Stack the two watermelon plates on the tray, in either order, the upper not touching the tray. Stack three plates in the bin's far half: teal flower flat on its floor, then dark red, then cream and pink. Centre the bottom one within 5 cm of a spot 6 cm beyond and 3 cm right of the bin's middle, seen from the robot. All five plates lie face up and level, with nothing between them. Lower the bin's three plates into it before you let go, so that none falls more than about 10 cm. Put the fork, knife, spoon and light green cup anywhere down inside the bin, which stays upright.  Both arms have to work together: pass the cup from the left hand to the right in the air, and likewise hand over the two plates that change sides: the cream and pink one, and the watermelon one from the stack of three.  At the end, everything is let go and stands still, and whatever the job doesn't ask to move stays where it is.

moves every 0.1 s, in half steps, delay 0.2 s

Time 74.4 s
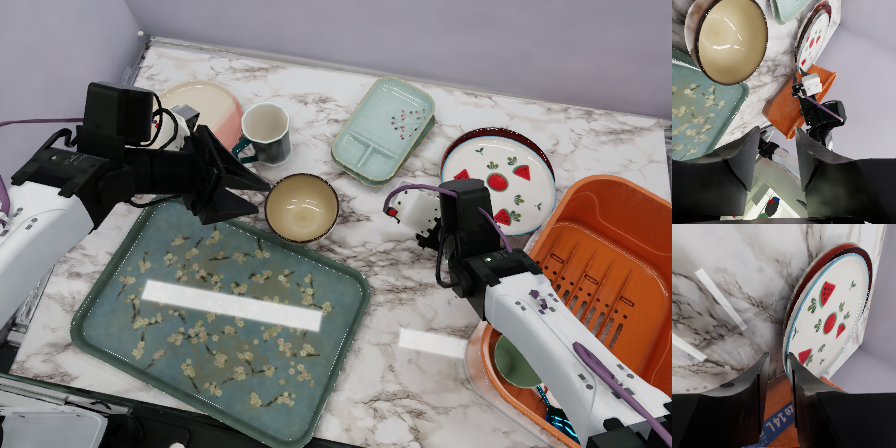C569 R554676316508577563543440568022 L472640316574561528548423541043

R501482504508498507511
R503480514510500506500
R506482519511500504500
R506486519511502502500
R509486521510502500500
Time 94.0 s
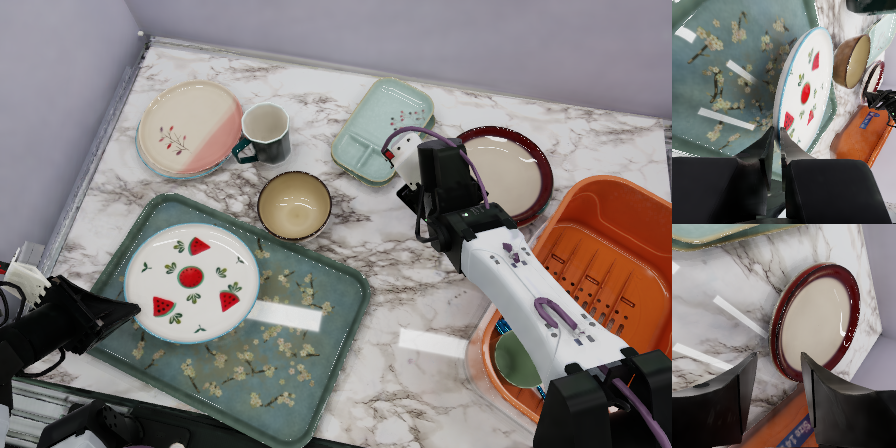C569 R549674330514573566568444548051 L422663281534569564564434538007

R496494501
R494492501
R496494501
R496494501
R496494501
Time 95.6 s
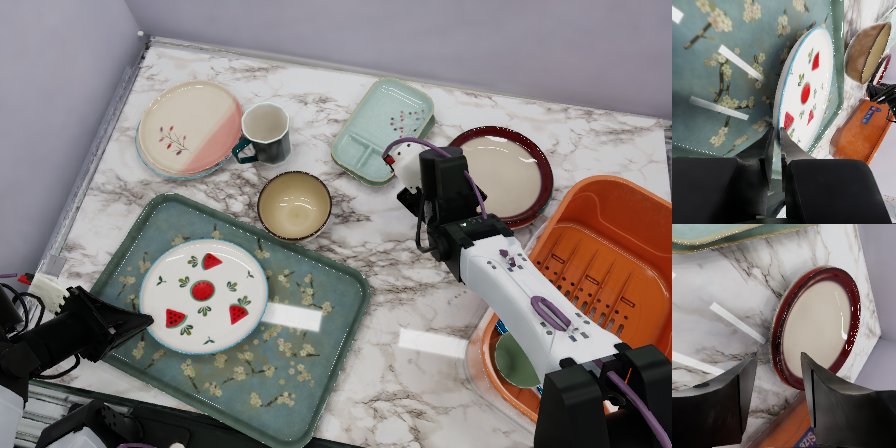C569 R550676332514569571568441545051 L424674278540570559561431540007

R525564513493498497500 L492504510510508508494
R526556515493498497500 L493504506508506507494
R528552516493498497486 L496504501505504505526
R528550514493498497486 L498504498503504503526
R517548511495498497479 L495506497501502504523
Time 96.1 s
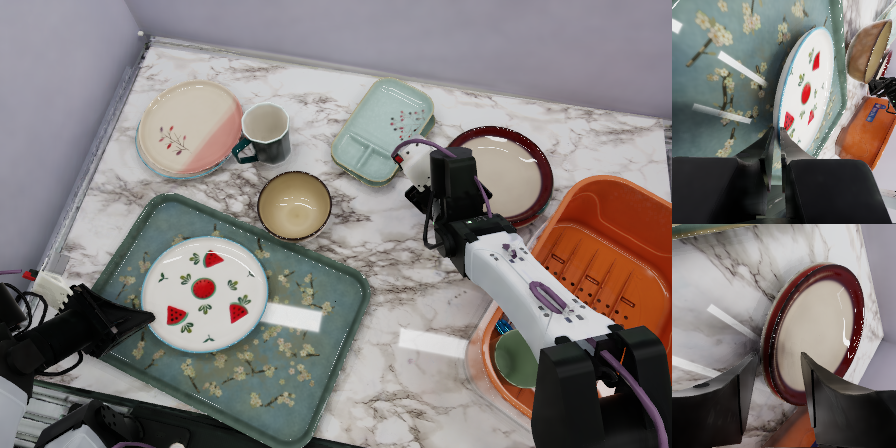C569 R554682335514569571568441544049 L423676280542567561562430534008

R510540508497500497488 L492510493497500507500
R508532507497502497492 L481496480495500507500
R511526506 L473478463495500505500
R511526506499502496473 L460454486492488508495
R512526508499502496473 L456432514491480514495
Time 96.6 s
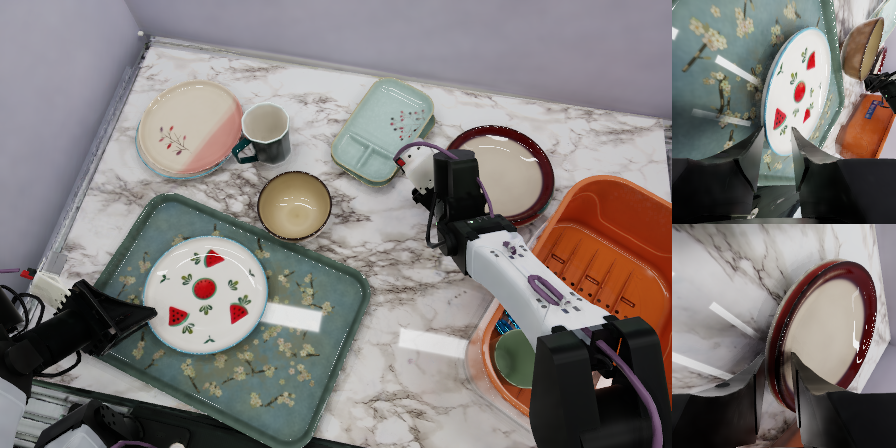C569 R555685335512570570567442546028 L422675280543565563562428531032

R511528506497502497474 L470450578486468520492
R509530504497502497475 L479478626480450521495
R509528504497502497475 L478504667478434521493
R506528501 L456508698483416526500
R505526495492500500490 L434502720492406530495
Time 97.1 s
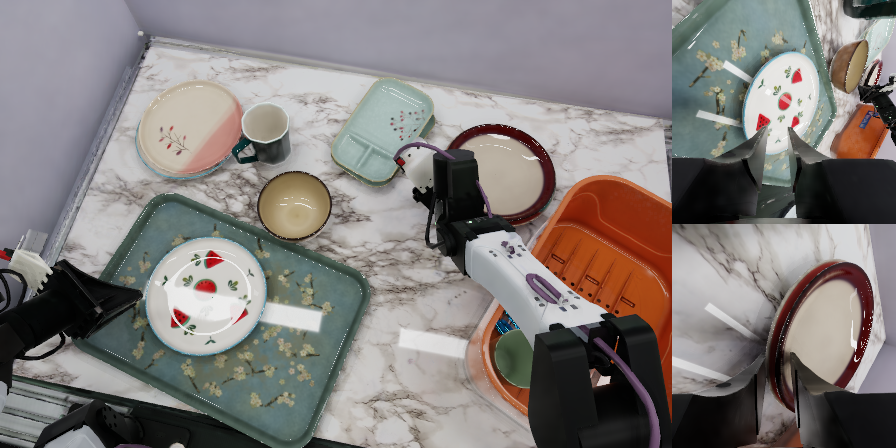C569 R556685337515568571566440544026 L422667288536569563564433537023

R504526491490500502490 L428490729502406534500
R501526487488500503490 L429482727508410535500
R501526485488498503490 L432482718505414534500
R501526485488498503490 L436486674505424530500
R500524484488498503490 L441486632504436526500
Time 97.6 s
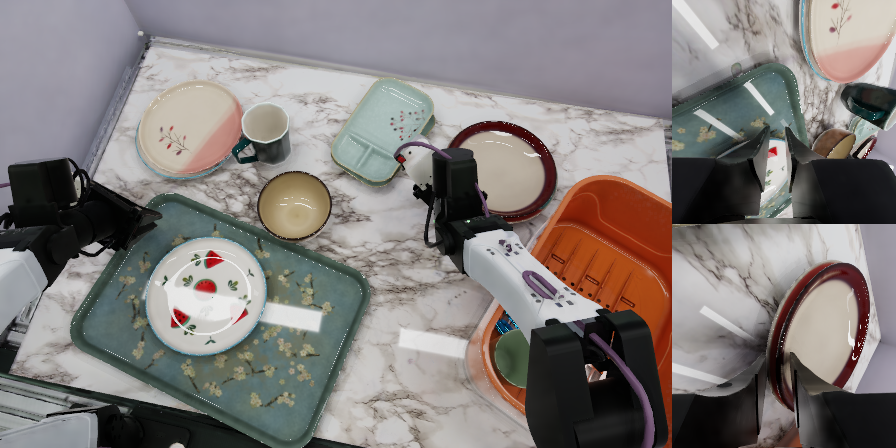C569 R557685338516566573566438542025 L420672325506580559552447567018

R500524484488498503490 L450488569503452522500
R500524484488498503490 L457488528502464518500
R500526484488498503490 L465490508500474516500
R500526484488498503490 L470492503499478515500
R500524482488498503490 L472490504499482515500
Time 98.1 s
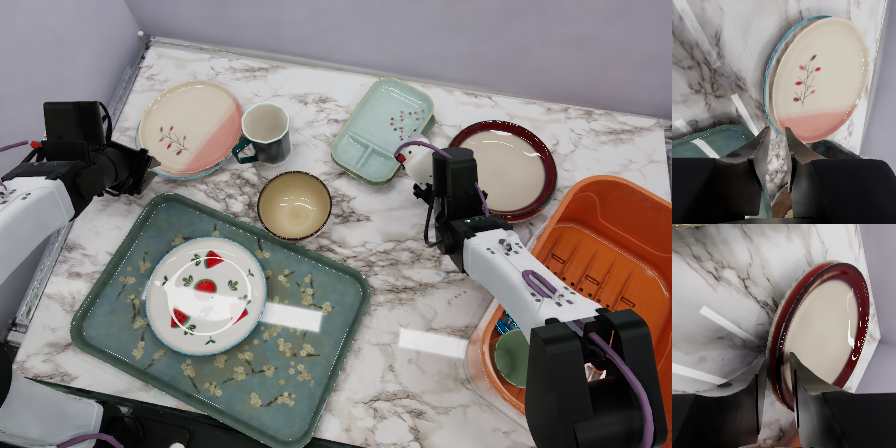C569 R557685339516566573566438542025 L415672345487579560539449577018

R500524482488498503490 L475490506501484514500
R500526482488498503490 L477490505501486514500
R500526482488498503490 L479492505501488514500
R500526482488498503490 L480496502500490510500
R500526482488498503490 L484498502500494508500
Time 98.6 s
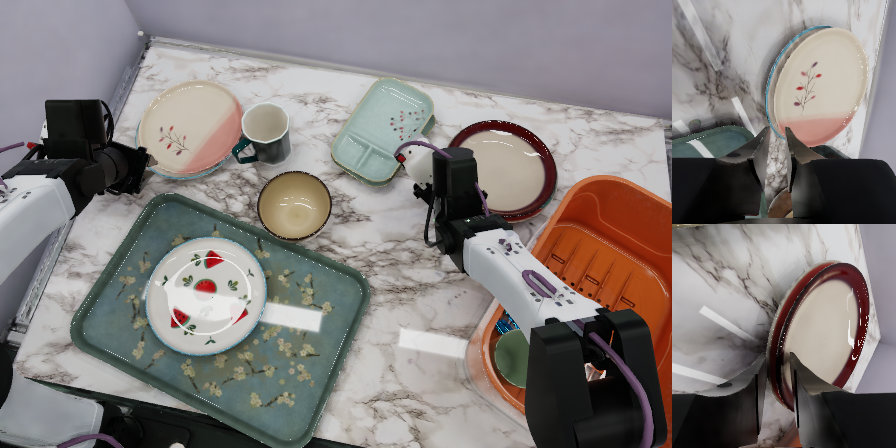C569 R557685339516566573566438542025 L414671345482579558536450579018

R500526482488498503490 L490500500501496504500
R500524482488498503490 L494502499
R500526482488498503490
R500526482488498503490
R500524482488498503490
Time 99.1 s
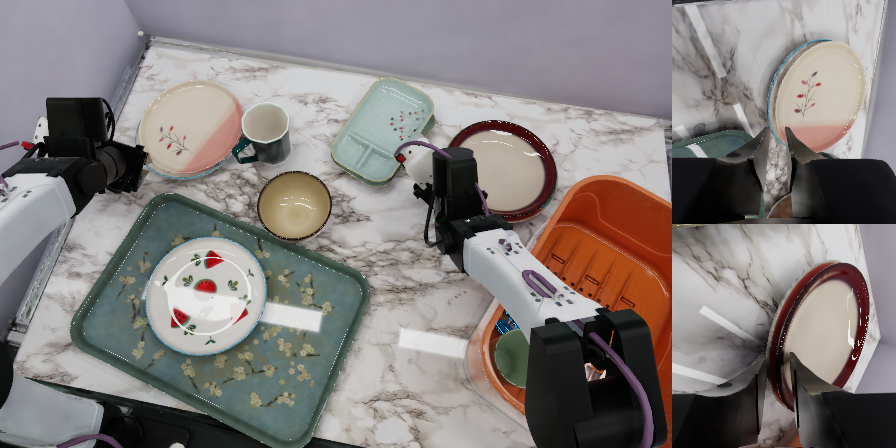C569 R557685339516566573566438542025 L412671346476578558535451580018

R498508480488498503490 L506514509
R495492479488498503490 L512524518500500502500
R488460482488498503490 L515532523
R483430487488498503490 L516532525
R477396497490500502490 L514522526
R467368509 L510512528506500501500
R459348519502500502478 L508502525508500500500
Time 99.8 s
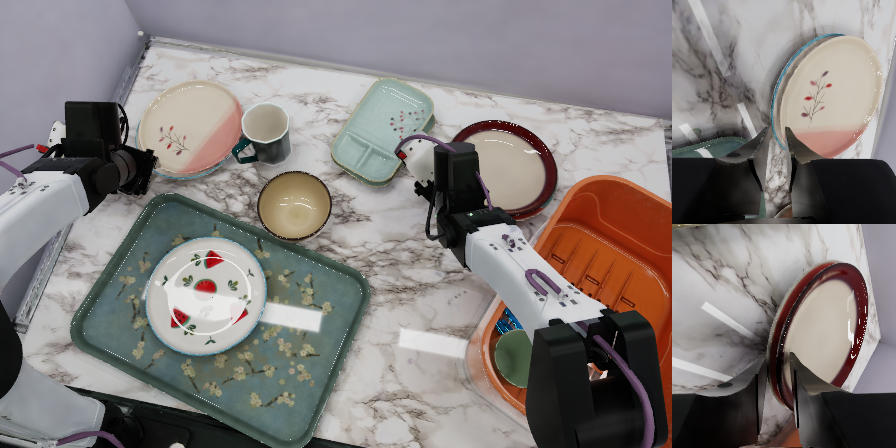C569 R557683338516570570566439545024 L413677347476580555536454581018

R455338528507500503480 L509496521506502501500
R454358523509498502483 L507492515506502501500
R454364523512496499484 L505490513
R458378515518494498485 L505492511
R463384516524494497485 L507492511
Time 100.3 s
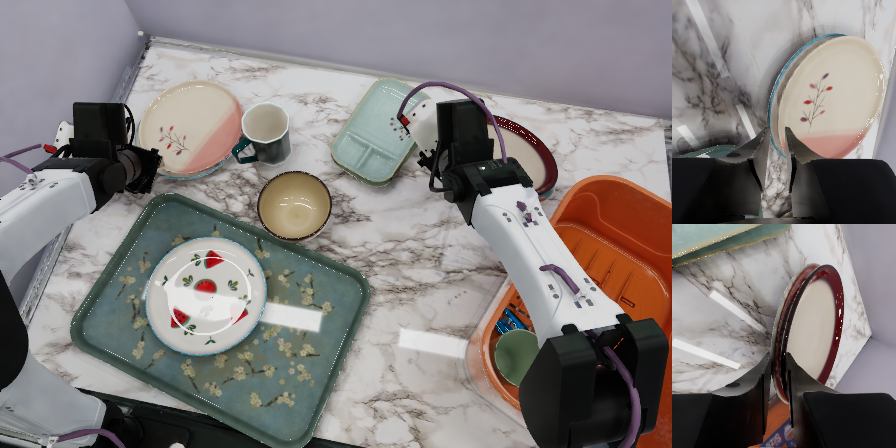C569 R556670342517576562568445549016 L413679349476579556536454581018

R469390515528496498490 L506492509
R471390519528496498490 L504494507
R471392519528496498490 L501498504
R471390519528496498490
R473394518528496498490
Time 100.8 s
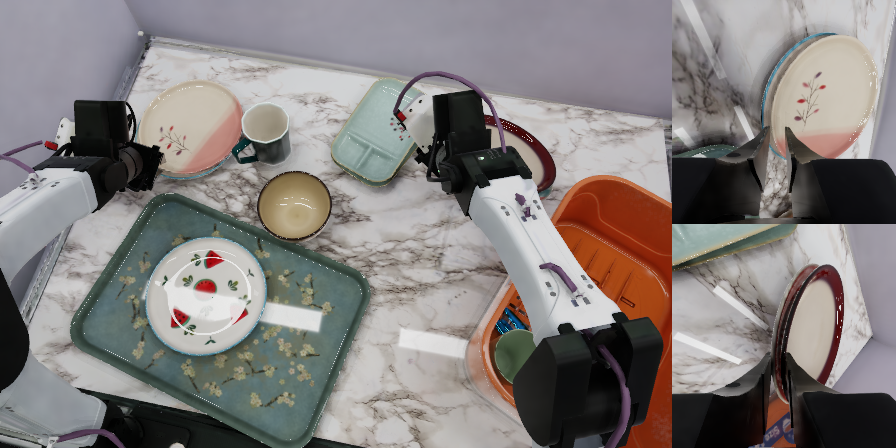C569 R554668341516578560568447551016 L414678350476578558536452580018

R480396521528498498490
R493402522529500500490
R509404523529504500490
R521412522526506498490
R523422521524506499490
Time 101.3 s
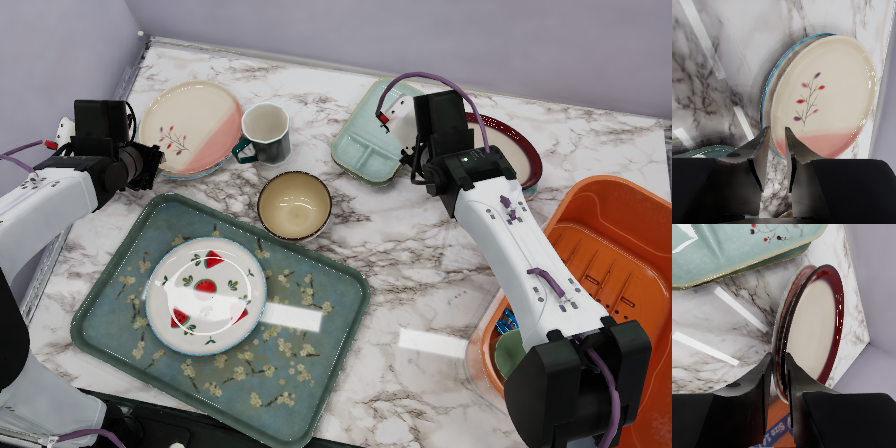C569 R548666341514578561565447554016 L414678350476578558536452580018

R519440520520506498490
R519460520516506497490
R519476520513506495490
R518488516509504496490
R517494511505504495490
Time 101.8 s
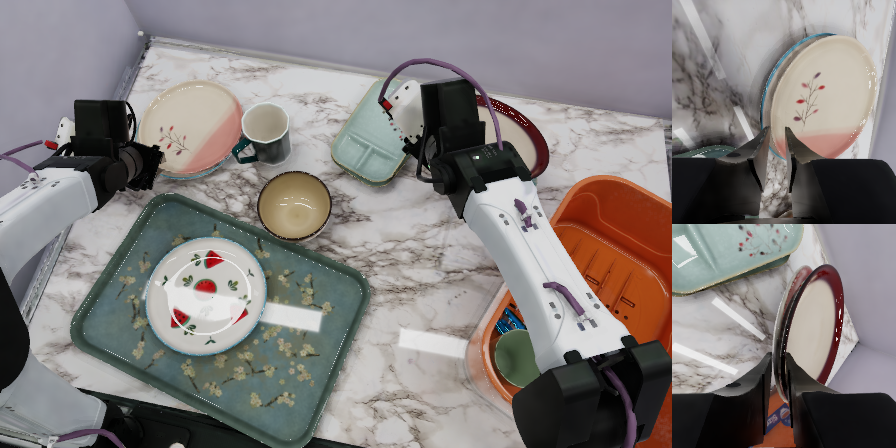C569 R547657342512573567566444550016 L414678350476578558536452580018

R511498506503502495490
R505502503
R498502500
R494504501
R494506499
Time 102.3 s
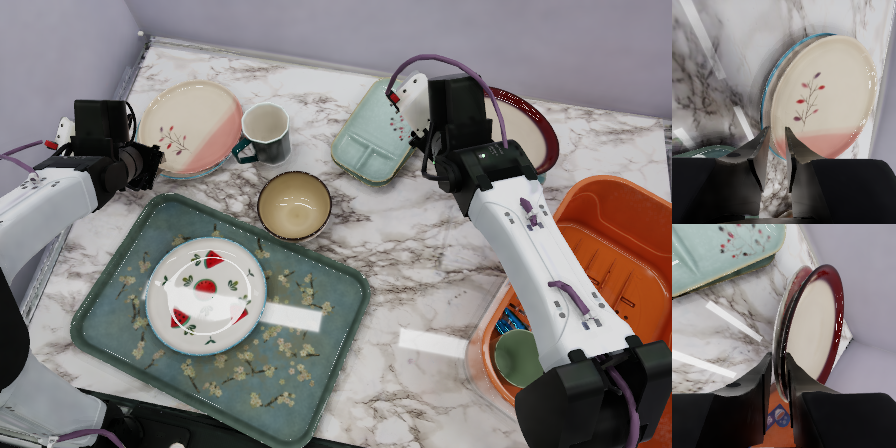C569 R550655344516571569567441545016 L414678350476578558536452580018

R493506497
R495506497
R495506497
R495506497
R495508497
R497506497
R500506498
R496490499500494498490 L500508502500500498500
R494474499501488496490 L501514506
R489436498504472491490 L504520509
R487400499509460486490 L507522515
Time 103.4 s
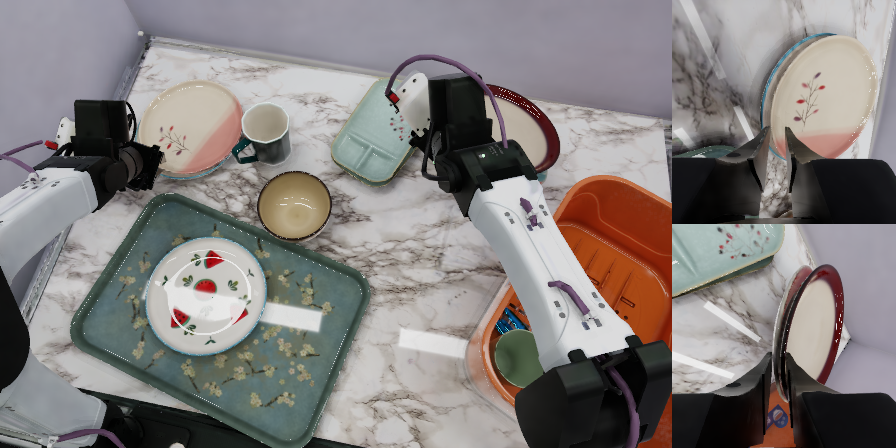C569 R550655344516570570565440546016 L414678350476578558536452580018

R493364477511452483490 L508518519
R501338459515446482490 L508520517
R523346427513452487490 L509518512
R542372405510460490490 L510516508
R561420388500470492490 L510514506
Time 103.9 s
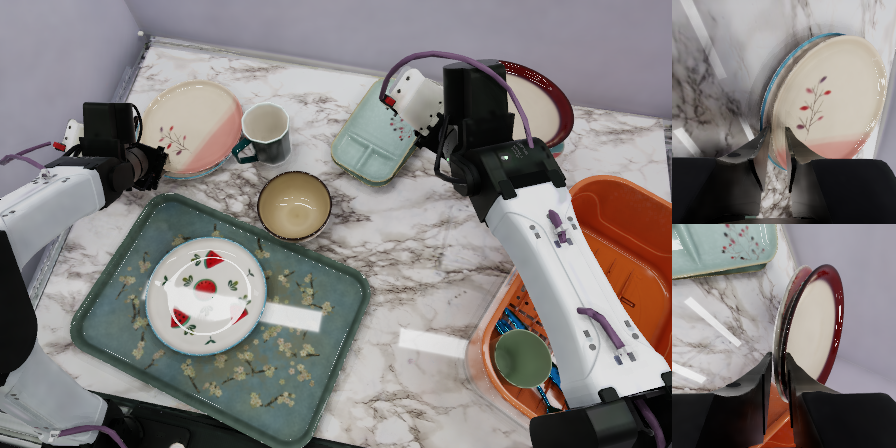C569 R550639341507566575549432555016 L414682353476578558536452580018

R567462389493476495490 L509516504
R562496392487478499490 L509518502498500498492
R550512393484476503490 L507518496498500498492
R542512392485474507490 L507516494498500498485
R538502395490472510490 L507514494500500498489
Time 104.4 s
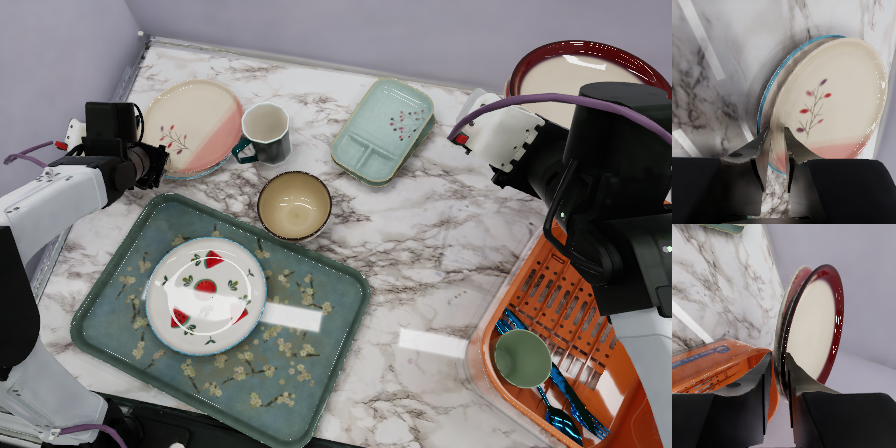C569 R566617318505560580538425554016 L414683353476578558536452580014

R539496399495472513490 L507514494499500496490
R540494401495472513490 L507516494497500497490
R540502405493472516490 L507516492
R537514410490470519490 L507516492
R530530422485466524490 L507516492
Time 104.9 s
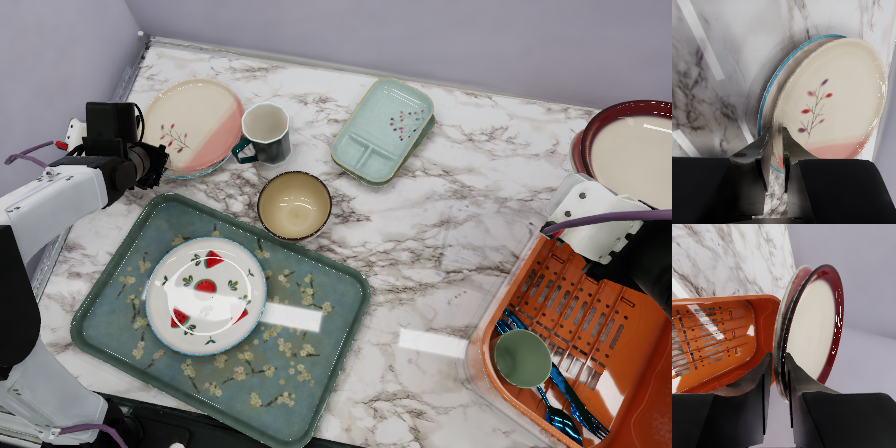C569 R582611291502563577537428558016 L414683354476577558536451580011

R524542431482464529490 L507516492
R505546458484462530490 L506516490
R487538480490460531490 L506514489
R466518512501460531490 L504514489
R457504536510462528490 L503514487
